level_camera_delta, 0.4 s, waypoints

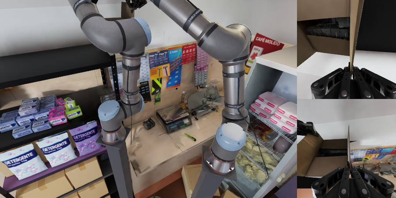R -95 118 1043, -37 73 58, 89 9 45, 4. L -360 115 1117, -13 85 51, -88 14 -45, 4. Camera 748, 0 60 80, 100 0 0

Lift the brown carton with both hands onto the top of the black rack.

R469503483499502501496 L469502487502502496496
